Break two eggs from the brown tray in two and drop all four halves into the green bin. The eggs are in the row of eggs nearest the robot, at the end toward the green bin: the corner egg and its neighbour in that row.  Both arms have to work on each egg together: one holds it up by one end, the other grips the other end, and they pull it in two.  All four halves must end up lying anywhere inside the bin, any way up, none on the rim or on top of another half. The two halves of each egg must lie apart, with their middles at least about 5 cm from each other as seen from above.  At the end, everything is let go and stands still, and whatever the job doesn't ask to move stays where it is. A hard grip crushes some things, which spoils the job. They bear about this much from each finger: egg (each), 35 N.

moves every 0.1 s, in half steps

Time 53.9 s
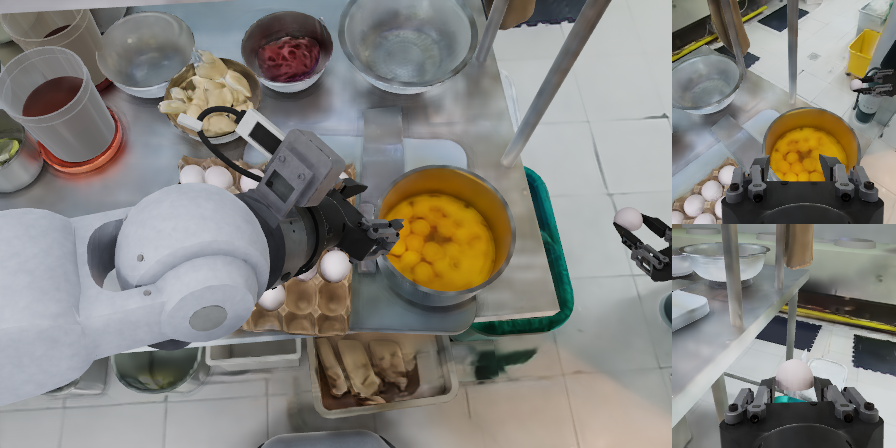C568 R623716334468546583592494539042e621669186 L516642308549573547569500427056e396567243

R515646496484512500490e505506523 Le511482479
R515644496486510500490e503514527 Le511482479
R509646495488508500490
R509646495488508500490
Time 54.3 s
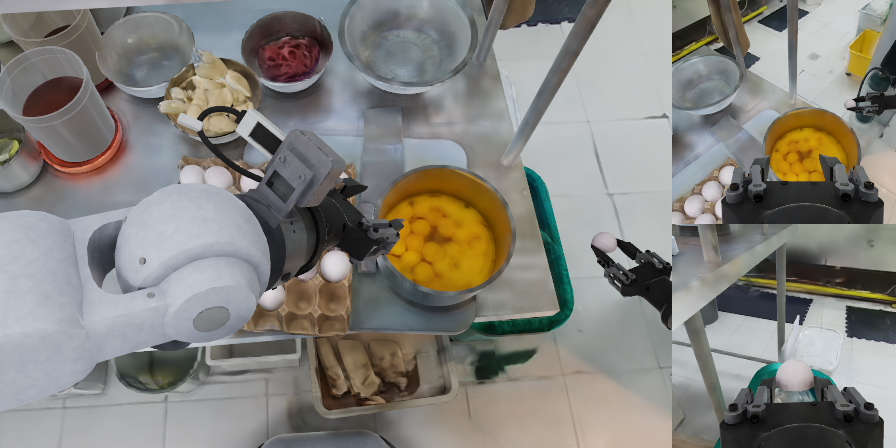C568 R625740334473552581594496533042e621672191 L516642308549573547569501427056e397565241

R505648493490506501490
R505646495494504501490
R503648494494504501490 Le511484481
R501648494494504501490 Le513484479
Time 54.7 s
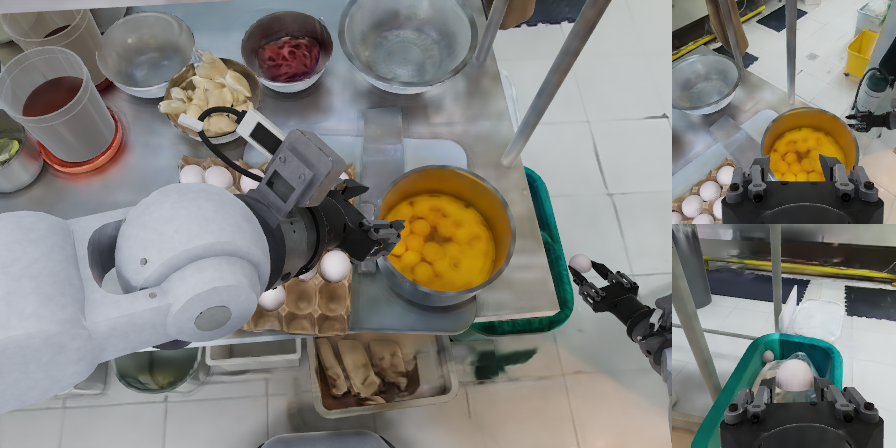C568 R626772333476556580595498531042e615685201 L516642308550573547569500427056e398564240

R501638494496504501490
R503628494494504501490
R505594495
R502562496
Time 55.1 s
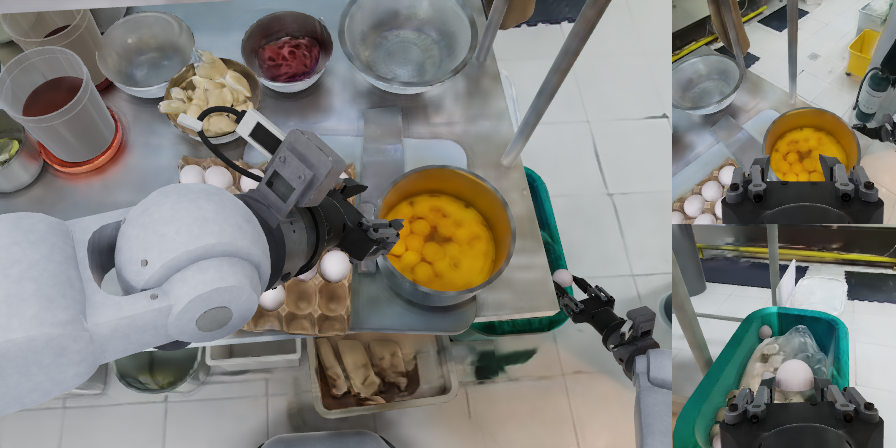C568 R626793333477557579596499529042e608696211 L516642308549573547569500427056e398563239

R502532496 Le508490487
R499516496 Le508490487
R498504498
R496504498
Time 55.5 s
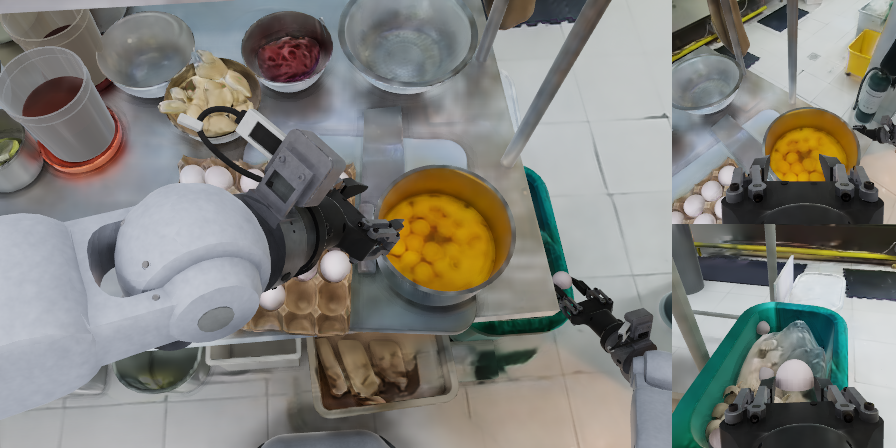C568 R627796333477557579596499529042e607697213 L516642308549573547569500427056e399562238

R494504497
R494504497
R496504498
R498504498
hold
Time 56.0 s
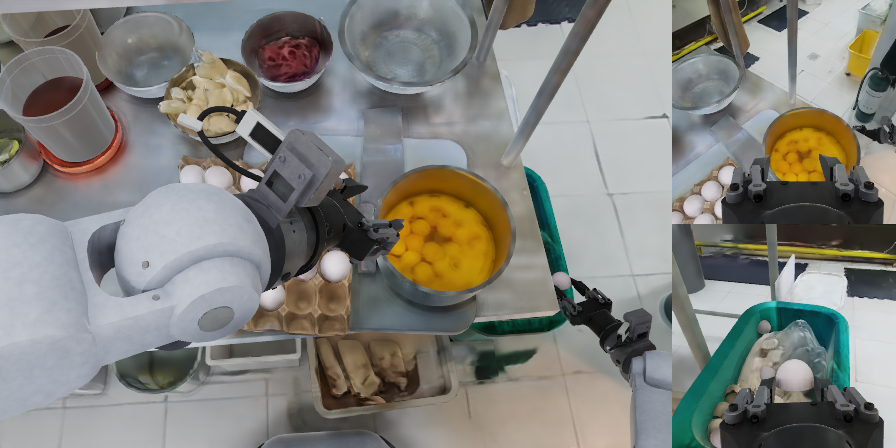C568 R626796333477558578596499529042e607697213 L516642308549573547569500427056e399562238

hold
R500500500500500500517
R500500500500500500517
R500500500500500500515
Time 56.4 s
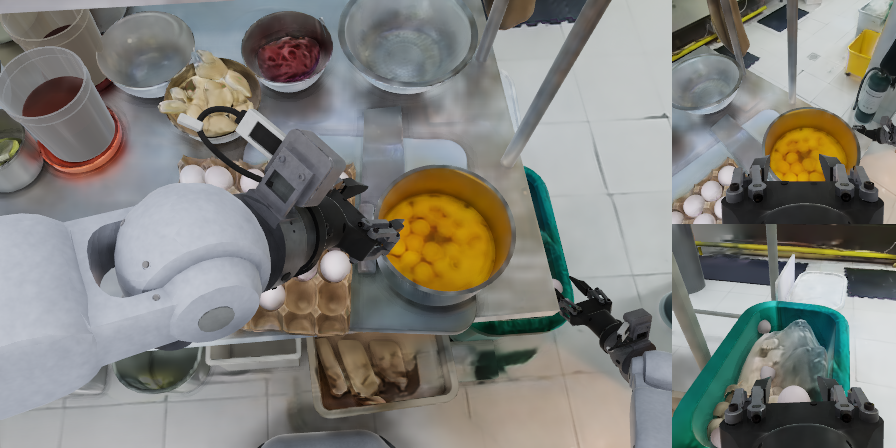C568 R626796333477558578596499529055e607697213 L516642308549573547569500427056e399562238

R500500500500500500505
hold
hold
hold
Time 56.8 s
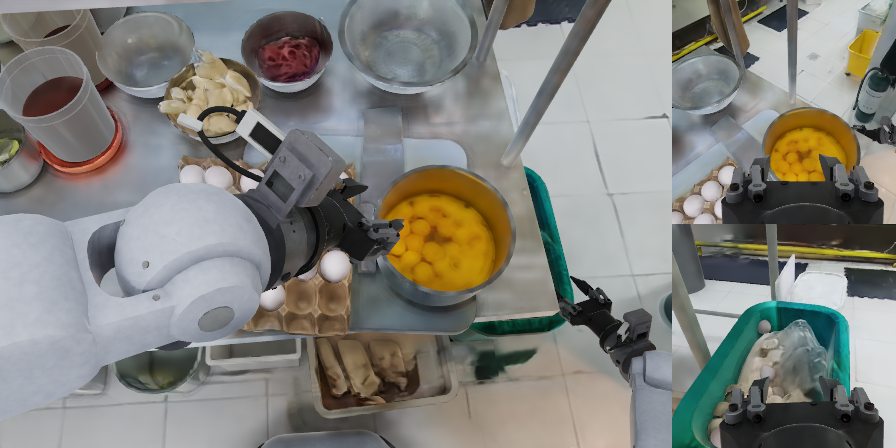C568 R626796333477558578596499529057e608696212 L516642308549573547569500427056e399562238

R501484494492502499500
R502466488484502496500
R505426480475502491500
R501406474467504490500
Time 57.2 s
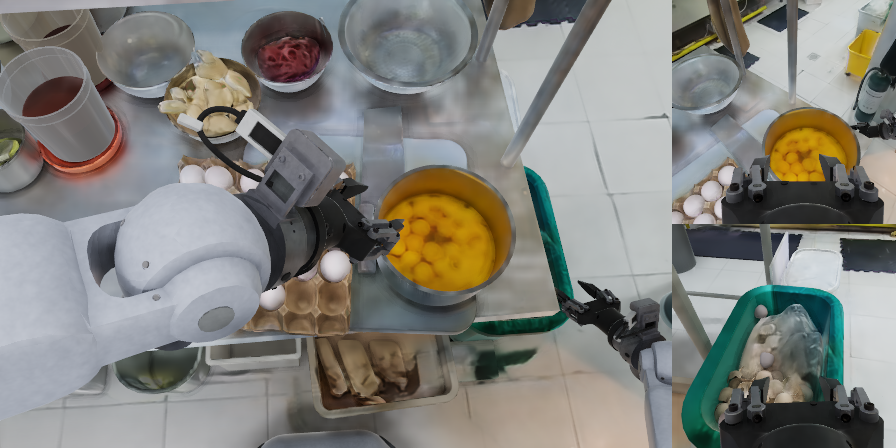C568 R628789328482571568597500525057e614688206 L516642308549573547569500427056e399562238

R495382473461502489500
R494376467457502488500
R495384473461502489500
R495402475465502489500
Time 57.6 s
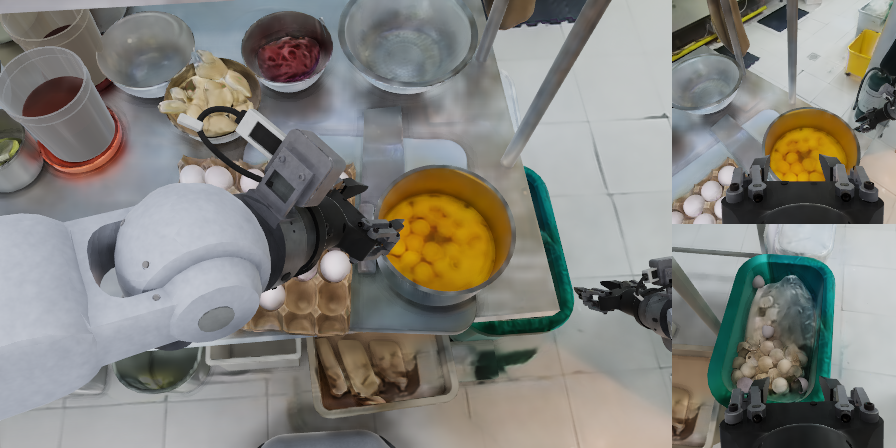C568 R629767321490589544598501520057e625668204 L516642308549573547569500427056e399562238

R498432484477500493500e554356549
R502456484483496492500
R501492480488500496500
R499498492e506472513
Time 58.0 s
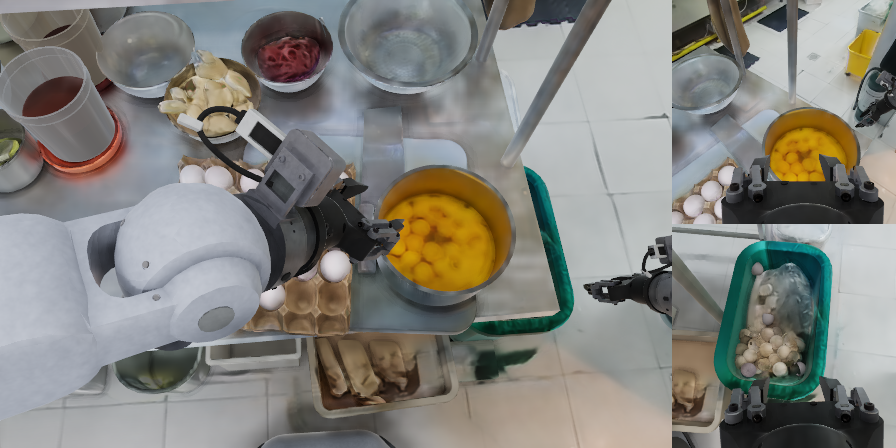C568 R629759319493593535598500521057e632649210 L516642308549573547569500427056e399562238

R499504496e503486506
hold
hold
hold
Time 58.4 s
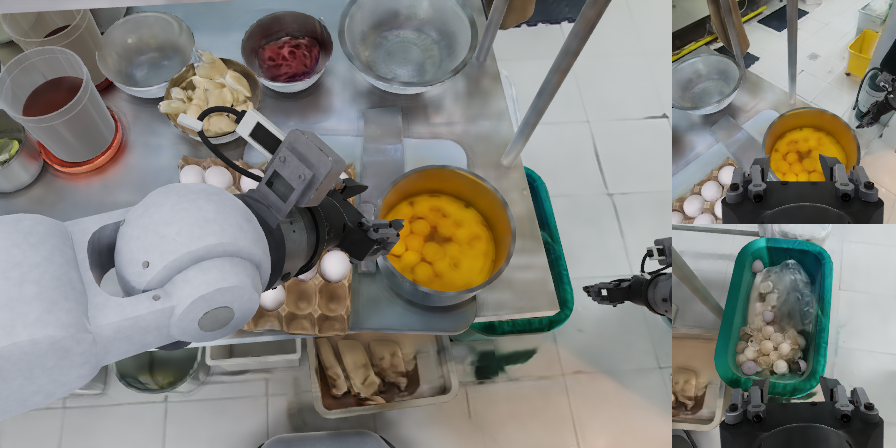C568 R629759318493594535598500520057e632648211 L516642308549573547569500427056e399562238

hold
hold
hold
hold
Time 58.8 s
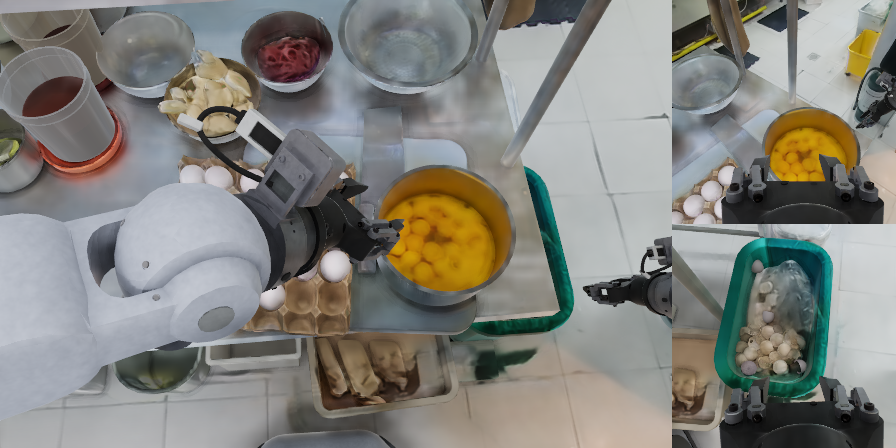C568 R629759318493594535598500520057e632648211 L516642308549573547569500427056e399562238

hold
hold
hold
hold
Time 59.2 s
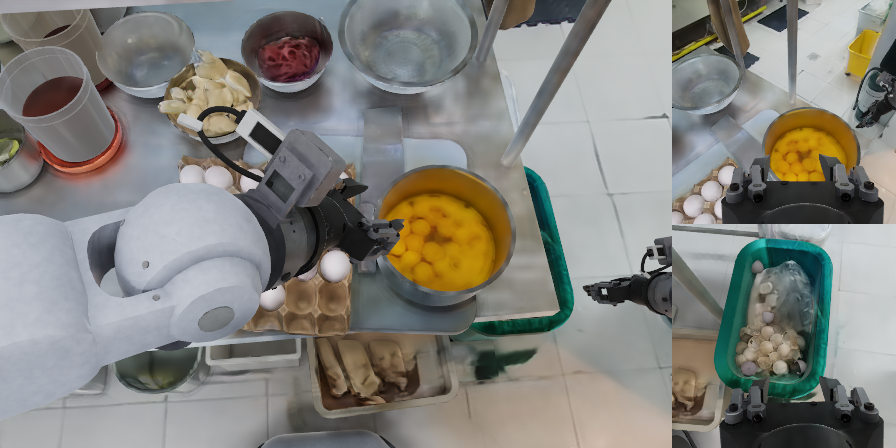C568 R629759318493593535598500520057e632648211 L516642308549573547569500427056e399562238

hold
hold
hold
hold
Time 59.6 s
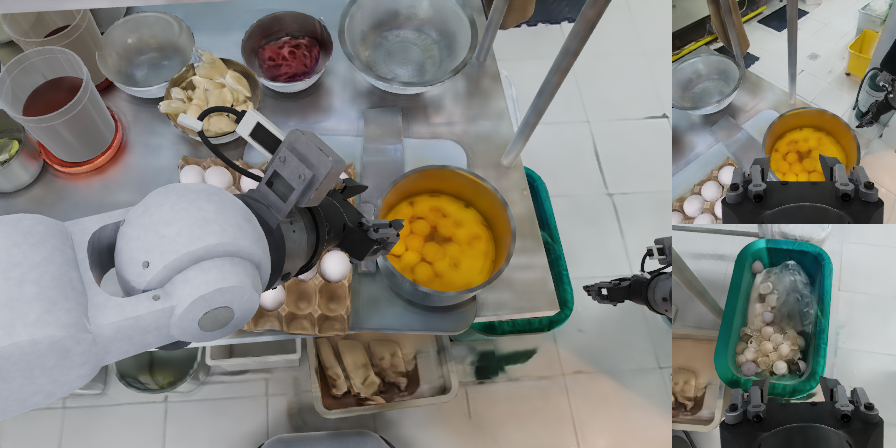C568 R629759318493593535598500520057e632648211 L516642308549573547569500427056e399562238

done
